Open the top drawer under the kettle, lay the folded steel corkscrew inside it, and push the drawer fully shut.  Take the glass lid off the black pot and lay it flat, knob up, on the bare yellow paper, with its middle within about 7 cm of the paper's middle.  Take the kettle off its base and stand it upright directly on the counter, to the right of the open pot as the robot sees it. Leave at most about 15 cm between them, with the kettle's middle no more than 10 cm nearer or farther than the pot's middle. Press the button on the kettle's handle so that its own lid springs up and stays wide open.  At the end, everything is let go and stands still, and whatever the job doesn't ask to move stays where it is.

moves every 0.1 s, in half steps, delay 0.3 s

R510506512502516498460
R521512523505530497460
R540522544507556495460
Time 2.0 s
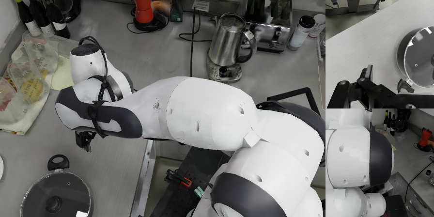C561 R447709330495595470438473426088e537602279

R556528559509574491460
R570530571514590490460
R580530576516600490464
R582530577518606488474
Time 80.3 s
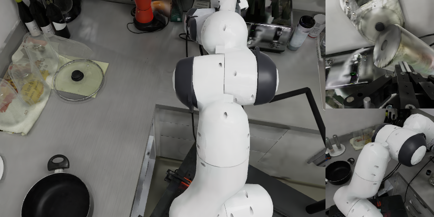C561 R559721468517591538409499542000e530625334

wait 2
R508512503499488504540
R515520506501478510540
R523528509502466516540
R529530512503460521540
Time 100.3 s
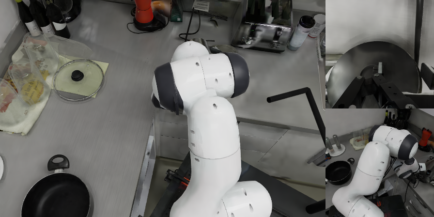C561 R532771431512586550401509508059e518633339

R493504481501504506490
R494504483
R494504485
R493504491
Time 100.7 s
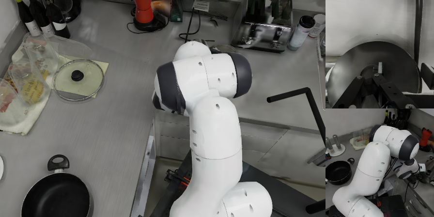C561 R532771430512586550401508509059e520632339

R493504495
R492504499
R494504499
R494504501
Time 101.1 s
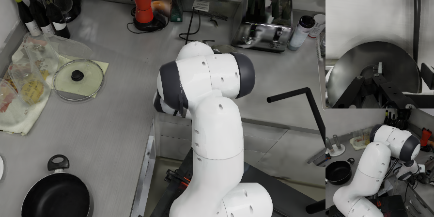C561 R532770428511586551401507510059e521631339

R494504501
R494504501
R494504501
R494504501
R494504501
R494504501
R494504501
R494504501498498500518
R494504501498498500518
R494504501498498500517
R503494508502500498509
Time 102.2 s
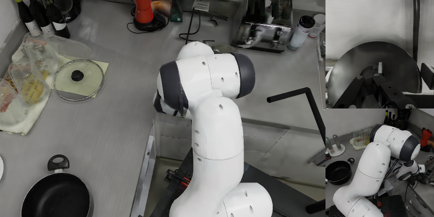C561 R532770427511586551401506510059e521631339

R510492512
R512492512
R512492512
R509492509
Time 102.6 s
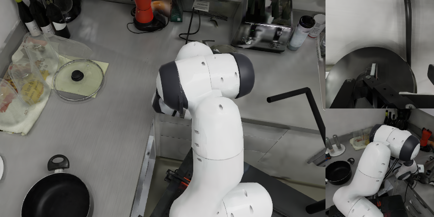C561 R530772426509587548401505510077e521631339

R505494507
R502498502
hold
R502496488
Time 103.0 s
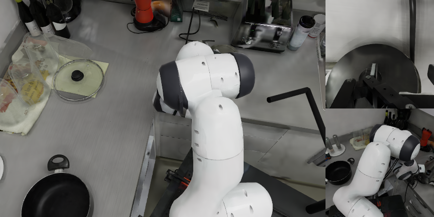C561 R531771427510587549401505511077e521631339

R503492476
R499476467
R494458461
R483434463
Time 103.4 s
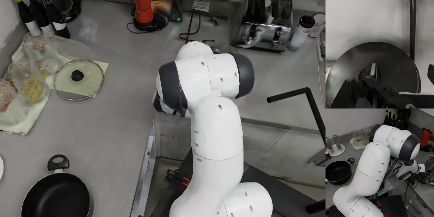C561 R531771428510586550401506510077e520631338

R479414467
R465406477489496504500
R456402485483490508500
R447402500476488511500
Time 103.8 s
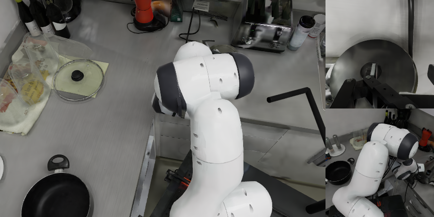C561 R531766426511585551401507510077e519628335

R443402514474486514500
R461420545472486512474
R479440572472486510474
R514468595473488504477
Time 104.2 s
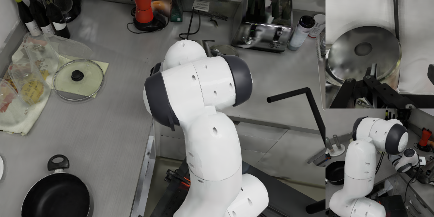C561 R524753427508589546400505507077e514619324

R537490608474492500487
R554508617476492498500
R559520624476492497500
R577528608478492499500
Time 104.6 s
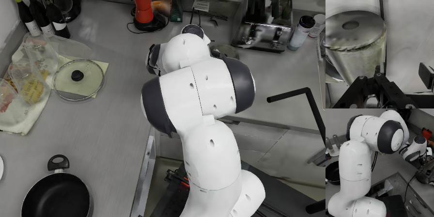C561 R520741436499594535400498501052e513617321

R590530592480492501500
R606530560483492506500
R616528535486492510500
R617524517488492512500
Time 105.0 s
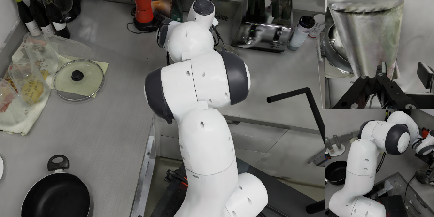C561 R530740451498597525400498499050e515624331

R612518508489492517500
R608516506491492519500
R606516507493492519500
R597530514491492519500
